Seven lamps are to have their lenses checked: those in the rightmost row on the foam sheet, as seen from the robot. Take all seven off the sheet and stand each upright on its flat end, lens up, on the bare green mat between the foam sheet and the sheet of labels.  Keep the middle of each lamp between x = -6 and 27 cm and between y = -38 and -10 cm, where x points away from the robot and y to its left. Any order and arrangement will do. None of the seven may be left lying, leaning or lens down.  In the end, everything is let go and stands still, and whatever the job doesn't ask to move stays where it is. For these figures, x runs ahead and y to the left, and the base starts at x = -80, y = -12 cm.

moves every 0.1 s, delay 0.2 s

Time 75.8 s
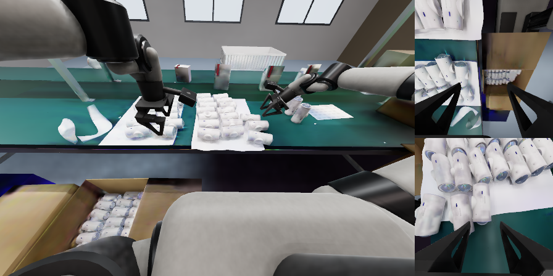C546 R568586376442581508514500599057e611524284 L467566327499600503499503400089e425501249

R492514499
R496512499
R498509499
R498507500
R498506500
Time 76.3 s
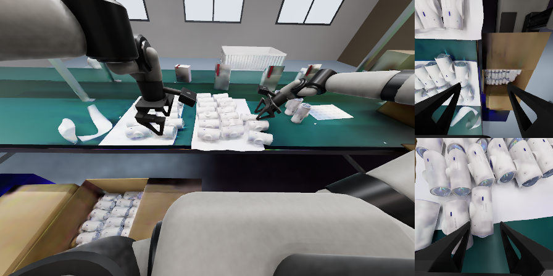C546 R564592376443582508514500599057e609525287 L467566327499600503499503400089e425501249

R499506501
R500506502
R500503503
R500500505e494495505
R499501502e495494504
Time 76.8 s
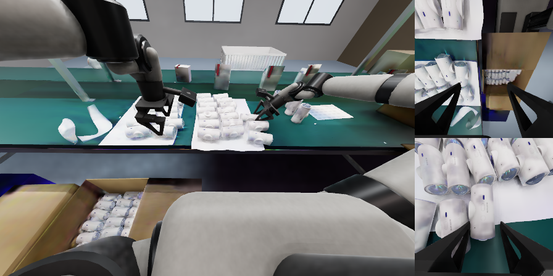C546 R564594377443582508514501599057e609526288 L467566327499600503499503400089e425501249

R500505499
R498504499
R498505499
R499505499
R499504499
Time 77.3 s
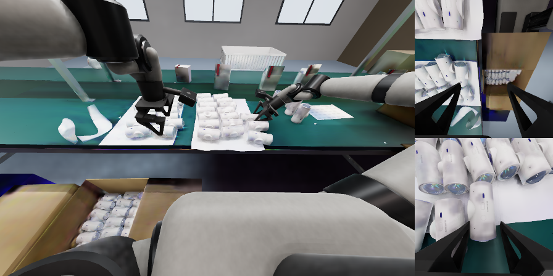C546 R564596377442581508514500599057e608526289 L467566327499600503499503400089e425501249

R500504499500499500460
R500504499500499501460e498497502
R499504499500499501460e498497502
R501504499500500499460
R500504499500500499460
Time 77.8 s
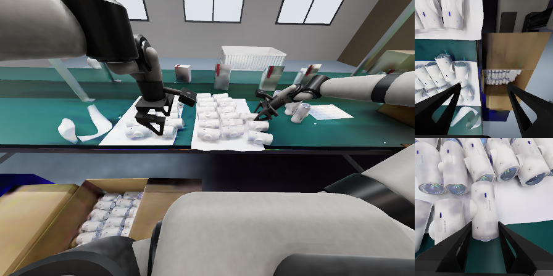C546 R564596378441580508513499599049e607525289 L467566327499600503499503400089e425501249

R500497499
R500491499
R503479498
R506467499
R504471501
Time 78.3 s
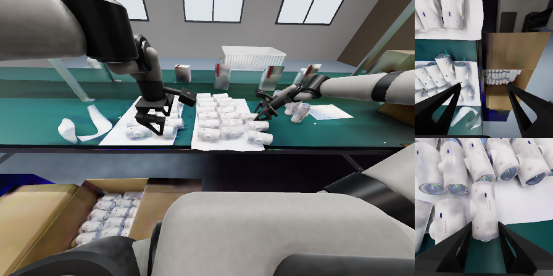C546 R564595377442581507513500599048e607524289 L467566327499600503499503400089e425501249

R501485502
R500496499
R500497499
R500498499
R500498499
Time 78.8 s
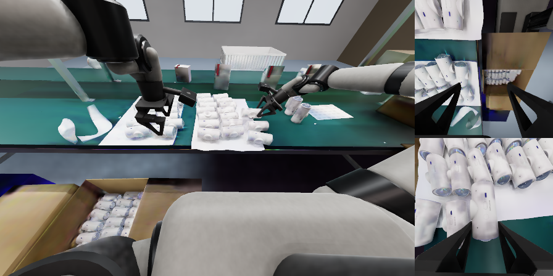C546 R565588377443581509513499599048e607521287 L467566327499600503499503400089e425501249

R500497499
R501498500
hold
hold
hold
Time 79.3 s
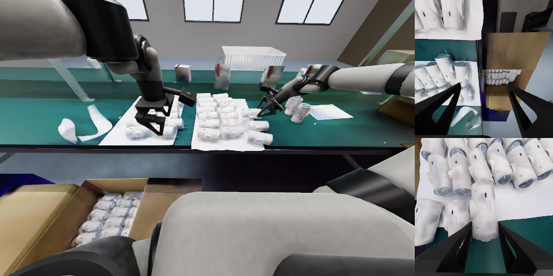C546 R565588377442581508513500599048e607520287 L467566327499600503499503400089e425501249

R502494501502498496490
R504489501504495491490
R507482503506493486490
R508480504507492484490
R512481505507492483490
R514482507507492483490
R516483509507492484490
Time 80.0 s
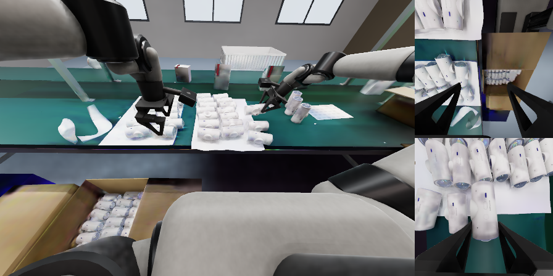C546 R569580379460591511501488599048e605515286 L467566327499600503499503400089e425501249

R516485510507492484490
R520486513507492483490
R520486514507492483490
R520489515507492484490
R520492516507492484490
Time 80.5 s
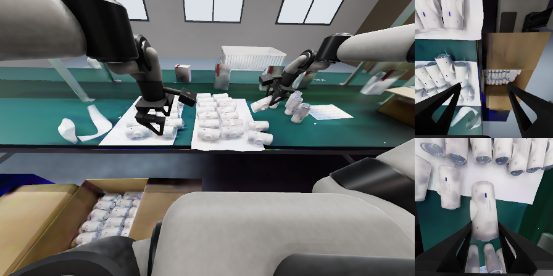C546 R578574384485597518483479596048e601509287 L467566327499600503499503400089e425501249

R521495516507492484490
R521497517508492484490e499504504
R520500516508492484490e501506503
R517504516508492485490
R515511513507492485490
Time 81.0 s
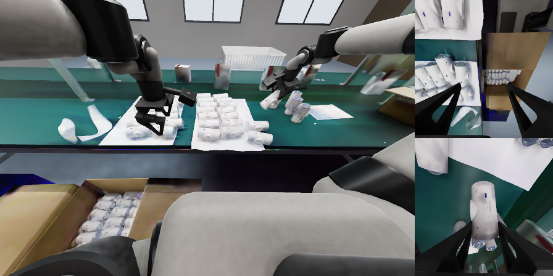C546 R589570392511595530463476590048e598507289 L467566327499600503499503400089e425501249

R512512511506492484490
R509515508506492484490
R508515507507492484490e505508501
R506514505507492484490e508510500
R504514503506493486490
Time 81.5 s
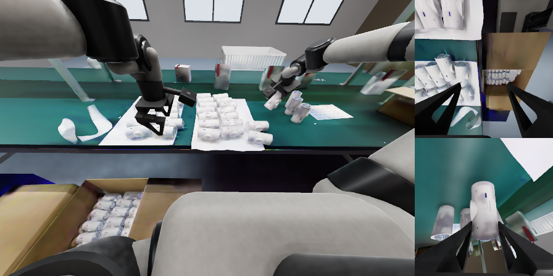C546 R596575397532584544445479581048e597508290 L467566327499600503499503400089e425501249

R502509502504495492490
R501507502504495492490
R502504503506494489490
R500507501504494489490e505507500
R499504502505494489490e506508500
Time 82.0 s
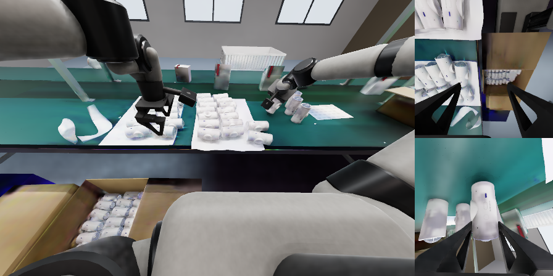C546 R597581398543572555433486572048e599511291 L467566327499600503499503400089e425501249

R501503502506494488490
R500506499503495490490
R501506499502497493490
R500503501503497495490e505508500
R499504500501497497490e506508499
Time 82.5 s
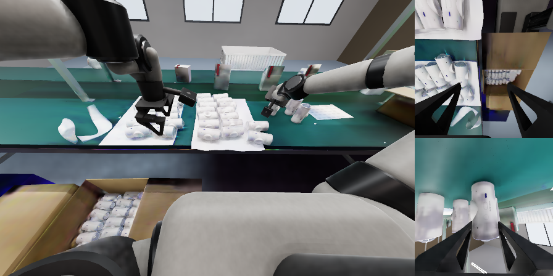C546 R597581399550560563425492566048e600513291 L467566327499600503499503400089e425501249

R501505498
R500503499
R500502499
R500502499
R500502499
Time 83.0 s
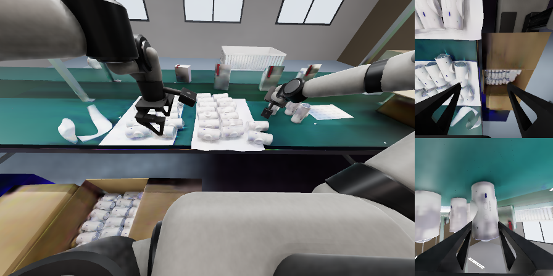C546 R598583399549559564424493565048e600514291 L467566327499600503499503400089e425501249

hold
hold
R499501500500500500520
R499500500500500500520
R500500500500500500518
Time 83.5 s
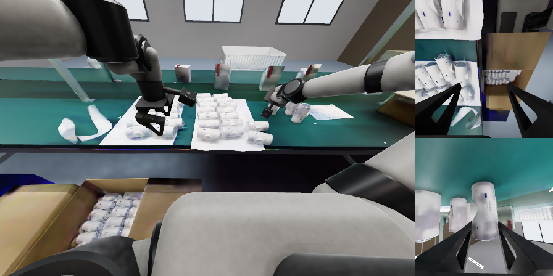C546 R597583399549559564424493565056e600514291 L467566327499600503499503400089e425501249

hold
hold
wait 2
R498497496498502503500
R495493493497503506500
R492489489495505511500
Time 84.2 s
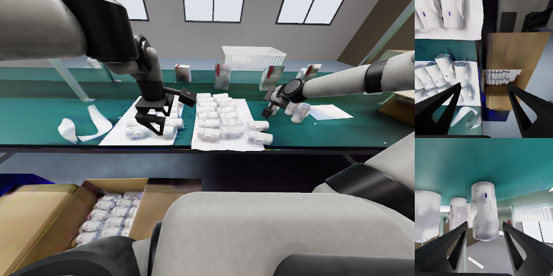C546 R598583399550560563425493566067e601513290 L467566327499600503499503400089e425501249

R490485487493506515500
R491484484493506516500
R492484483493507516500
R491487481493507516500
R491488481493506516500
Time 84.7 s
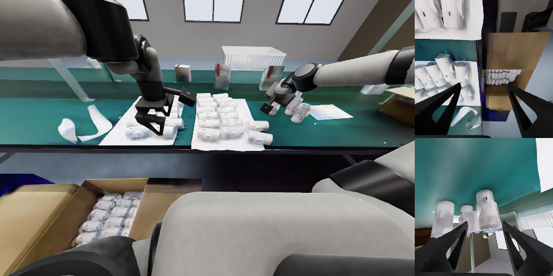C546 R592579389537580548437484576067e605512284 L467566327499600503499503400089e425501249

R491491479493506516491
R490493478493506516491e514509486
R490495478492506516495e514511487
R490498477492506516500
R491499478492506516500
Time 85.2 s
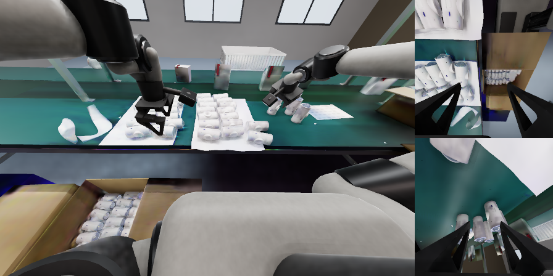C546 R588576378517593532452480585057e611515278 L467566327499600503499503400089e425501249

R491499480493506516500
R492500482493507516500
R493504482492507516500
R494505485492507516500
R495505486492507516500
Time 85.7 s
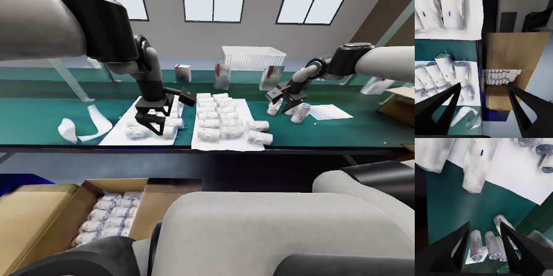C546 R583577369495598519466480592057e616519273 L467566327499600503499503400089e425501249

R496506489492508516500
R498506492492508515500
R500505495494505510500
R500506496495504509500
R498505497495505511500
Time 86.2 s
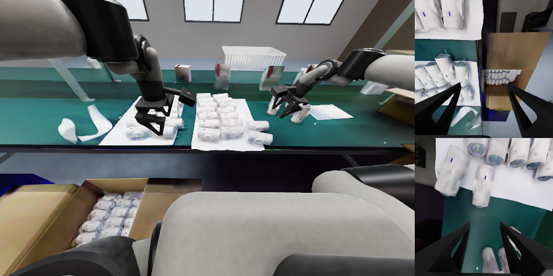C546 R581579364473596509480485597057e618524271 L467566327499600503499503400089e425501249

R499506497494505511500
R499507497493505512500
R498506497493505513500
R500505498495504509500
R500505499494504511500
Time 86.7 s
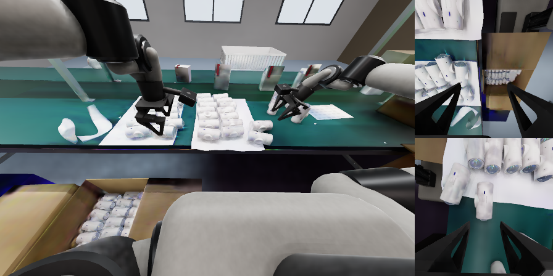C546 R579581362454589503492493599057e619527272 L467566327499600503499503400089e425501249

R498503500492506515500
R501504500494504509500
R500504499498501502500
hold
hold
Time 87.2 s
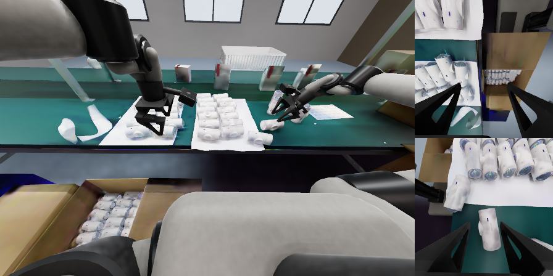C546 R579583362442581499498500600057e619529272 L467566327499600503499503400089e425501249

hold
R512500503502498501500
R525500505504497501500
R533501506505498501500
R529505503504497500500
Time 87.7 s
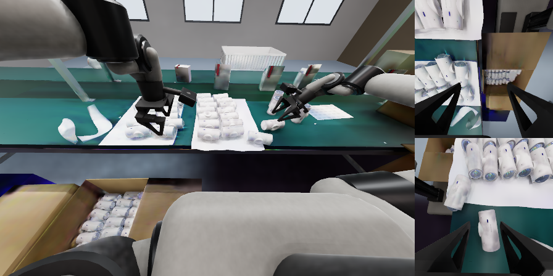C546 R585581364441581501495495600057e619530272 L467566327499600503499503400089e425501249

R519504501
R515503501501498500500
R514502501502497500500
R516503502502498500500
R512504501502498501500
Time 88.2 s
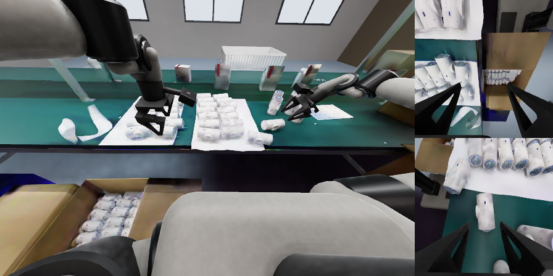C546 R594582365441581503491490599057e620532273 L467566327499600503499503400089e425501249

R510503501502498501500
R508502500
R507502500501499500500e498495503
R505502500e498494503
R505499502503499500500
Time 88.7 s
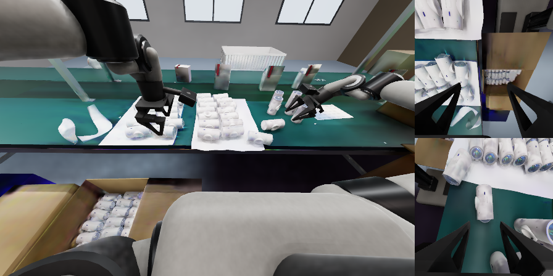C546 R598584365441580503487487598057e619533274 L467566327499600503499503400089e425501249

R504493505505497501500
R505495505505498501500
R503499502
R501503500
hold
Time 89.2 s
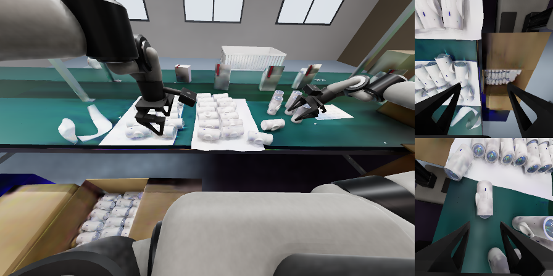C546 R600583365440580505485483597057e619533275 L467566327499600503499503400089e425501249

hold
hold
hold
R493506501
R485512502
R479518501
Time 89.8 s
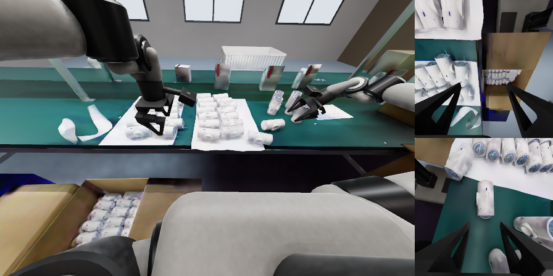C546 R600583366440580505485482597057e619533275 L467566327499600503499503400089e425501249

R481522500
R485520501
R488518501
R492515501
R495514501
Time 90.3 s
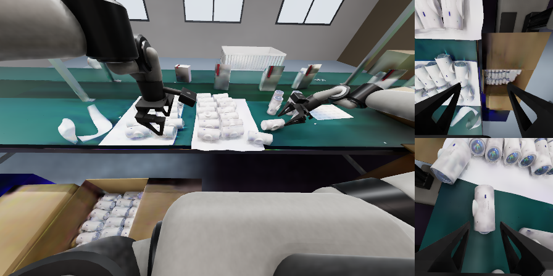C546 R591592366439579505484482597057e619534276 L467566327499600503499503400089e425501249

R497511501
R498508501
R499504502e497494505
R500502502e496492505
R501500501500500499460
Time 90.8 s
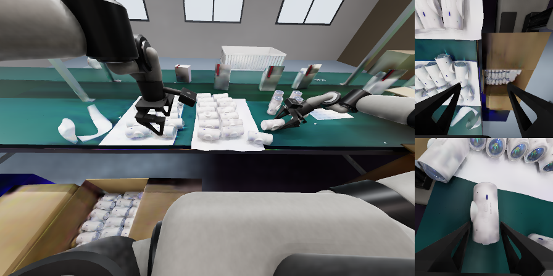C546 R590598366440580504484483597057e618535278 L467566327499600503499503400089e425501249

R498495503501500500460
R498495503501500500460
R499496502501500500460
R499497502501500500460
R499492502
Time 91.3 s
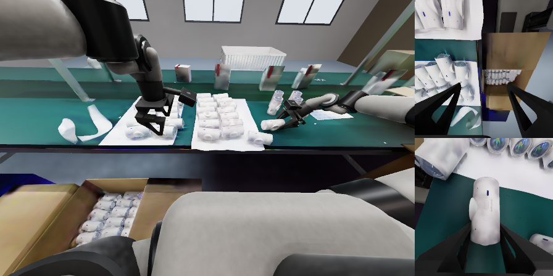C546 R590598366440580504484484597047e617533279 L467566327499600503499503400089e425501249

R499487501
R503475500
R507468499
R506478500
R503493499
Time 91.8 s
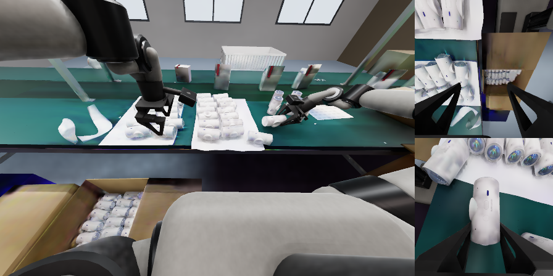C546 R590588367440580505483481597047e617531278 L467566327499600503499503400089e425501249

R503503498
R503504497
R501504497
R501504497
R502503498
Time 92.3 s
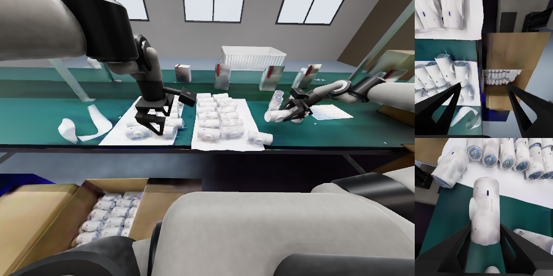C546 R591586367440580506484481597047e617530277 L467566327499600503499503400089e425501249

R501502499
hold
hold
R502496501503498496490
R505491502506495492490
R506484504510493489490
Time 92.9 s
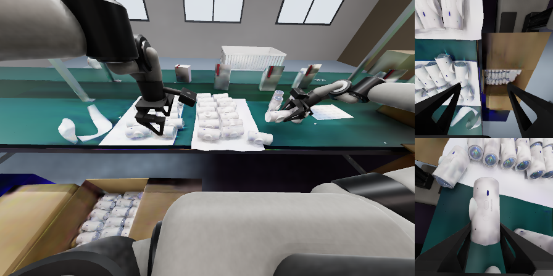C546 R592588367443582504482482597047e618529276 L467566327499600503499503400089e425501249

R506476506513491488490
R504471508514490487490
R506470508513491487490
R506470508513491487490
R506471508513490487490
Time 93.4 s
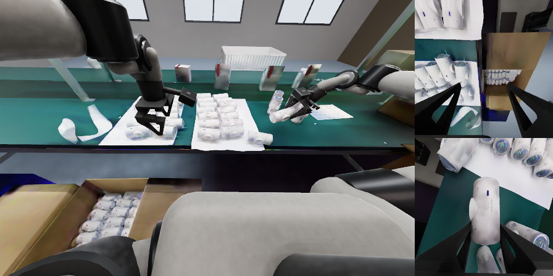C546 R596580368461591511465474590047e618526274 L467566327499600503499503400089e425501249

R505471507513490488490
R505471507513490488490
R506471507514490487490
R506471507513491487490e503501493
R506487506513491488490
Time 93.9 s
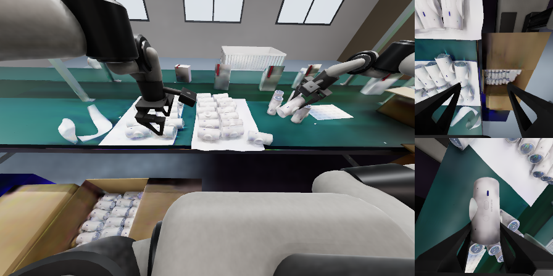C546 R601569370481595524444469577047e619525271 L467566327499600503499503400089e425501249

R508504506512490487490
R505518503511490488490
R503522502510491488490
R499519502511491488490
R501516502511491488490
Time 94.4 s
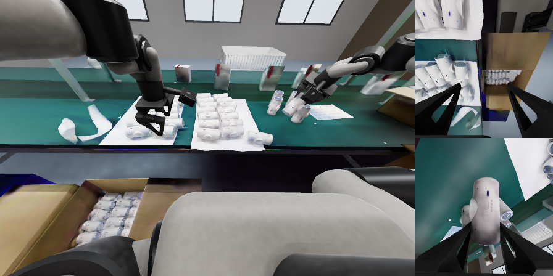C546 R605570373499591542425472560047e621531267 L467566327499600503499503400089e425501249

R500515502511491488490
R501514502511491488490
R499513501511490488490
R501511501510491489490
R500507501506495494490
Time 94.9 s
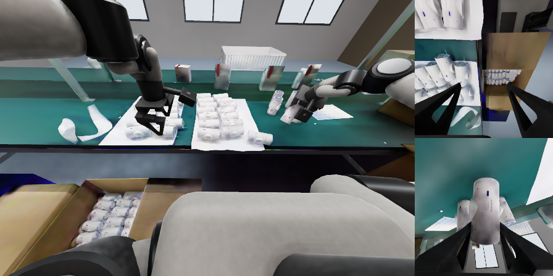C546 R606578374513579559411483542047e624541262 L467566327499600503499503400089e425501249

R499505501506495494490
R499502502508493491490
R498502501508494492490
R499505500508494492490
R499505501509492490490
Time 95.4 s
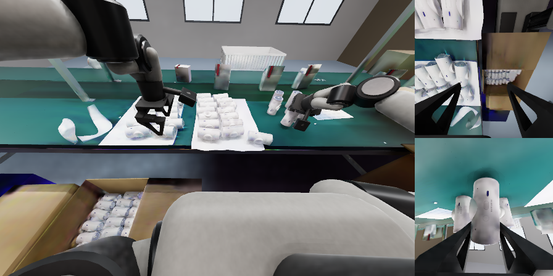C546 R607581374518569570405493532047e625548257 L467566327499600503499503400089e425501249

R499503501507494493490
R499502501504497496490
R499500501504497496490
R499500501503497498490
hold
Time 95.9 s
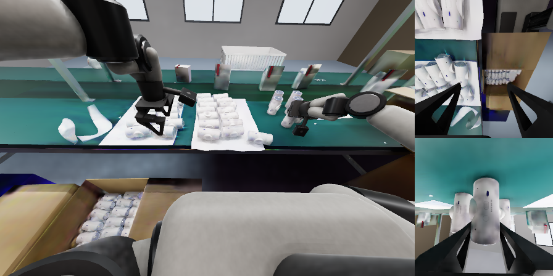C546 R607583374520559578403502523047e625553254 L467566327499600503499503400089e425501249

hold
hold
hold
hold
hold
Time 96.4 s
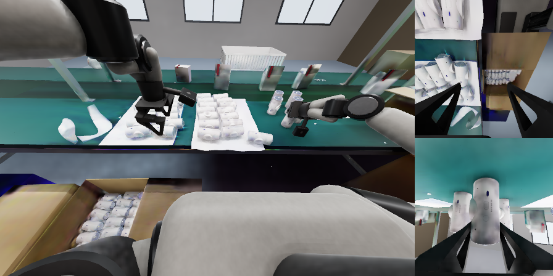C546 R607583375519559579402502522047e625553254 L467566327499600503499503400089e425501249

hold
R499500500500500500521
R500500500500500500521
R500500500500500500519
hold
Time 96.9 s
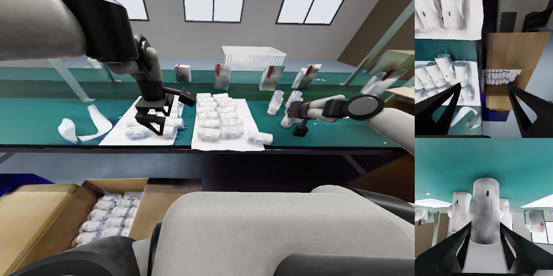C546 R607583375519559579402502522065e625554253 L467566327499600503499503400089e425501249

hold
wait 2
R499497496498503502500
R498494493496505505500
R497491489494509509500
R495487487493511511500
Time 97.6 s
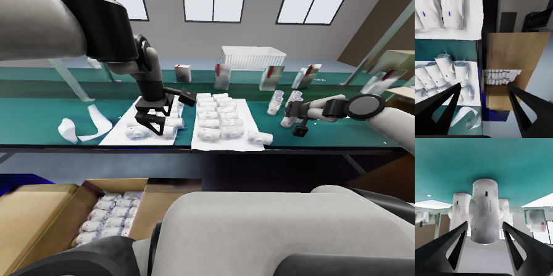C546 R606583373519562576403498525067e625553253 L467566327499600503499503400089e425501249

R493485486492511511500
R491487484492511511500
R490488484493511511500
R490490484493512512500
R489491483492512512491
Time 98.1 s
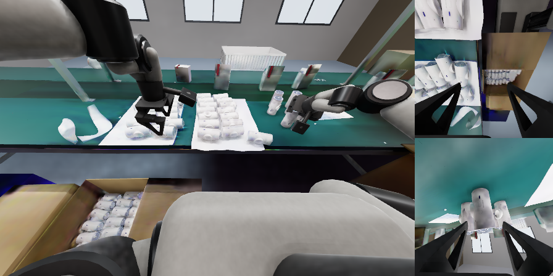C546 R602579364517578561414482548067e625553253 L467566327499600503499503400089e425501249

R488492483492511512491
R487493484492511512495
R487495483492512512500
R486496483492511512500
R486497483492511512500
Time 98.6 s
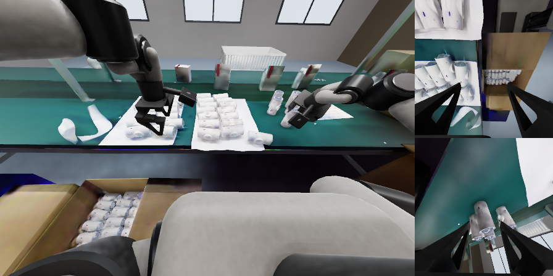C546 R596577357510588547431473567058e625554252 L467566327499600503499503400089e425501249

R487498484492511512500
R485498483492511512500
R485500483492511512500e499496496
R484500484492511512500e499495496
R485511485489511513500
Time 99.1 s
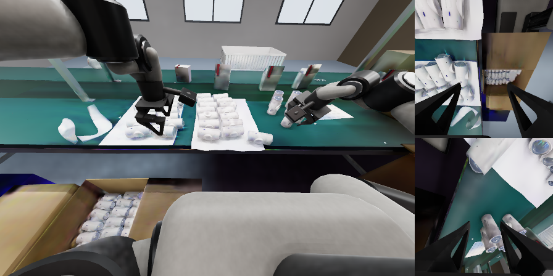C546 R588573348496594535456467584058e624556251 L467566327499600503499503400089e425501249

R486514483488511513500
R486508485489510512500
R487506487490510513500
R489506489491511513500
R489507489491511512500
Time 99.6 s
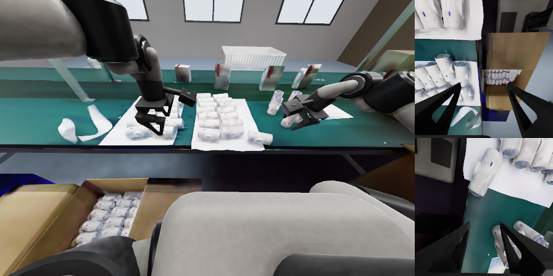C546 R581578342479596520482476595058e624555250 L467566327499600503499503400089e425501249

R490506491491511513500
R491506494492510512500
R495503498495506508500e499496499
R495502498495506507500e499495499
R496507498493508509500
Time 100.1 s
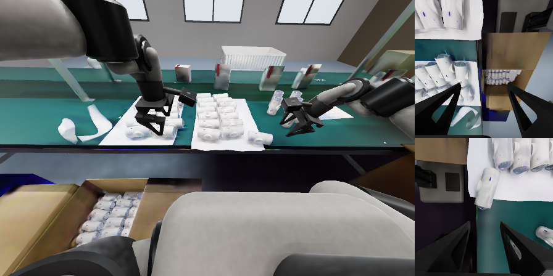C546 R578579339463592514502486599058e624556249 L467566327499600503499503400089e425501249

R495510496493507508500
R497505499494508509500
R497503499492510512500
R499502500495507508500
R499501501495507508500
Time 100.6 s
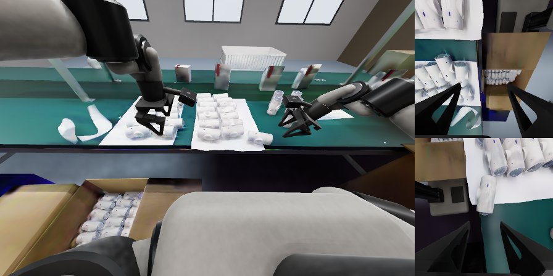C546 R575582337451587509516499599058e624556249 L467566327499600503499503400089e425501249

R498501500493510512500
R500501501495508508500
R500499501499502502500
hold
hold
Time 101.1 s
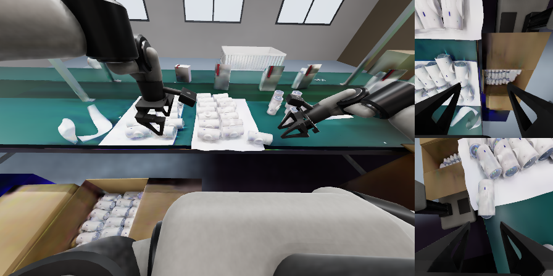C546 R575583337442581509526508596058e624556249 L467566327499600503499503400089e425501249

R493505504
R487511507
R483516506
R481517504
R482518500
R486517500
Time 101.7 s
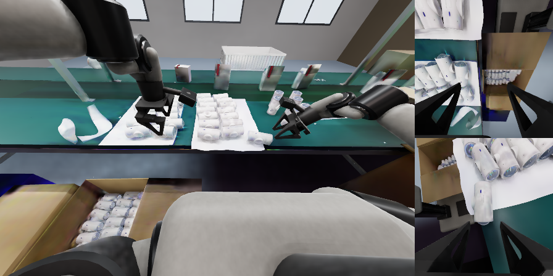C546 R570589341442581510528508596058e624555251 L467566327499600503499503400089e425501249

R491516499
R493513498
R494509498
R495508498
R496506498
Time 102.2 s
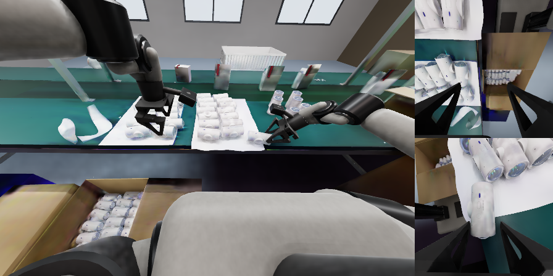C546 R566595341442581510528508596058e624553253 L467566327499600503499503400089e425501249

R497504498
R497503498500498501460
R497502498500498501460
R498502498499499500460
R499502498499499500460
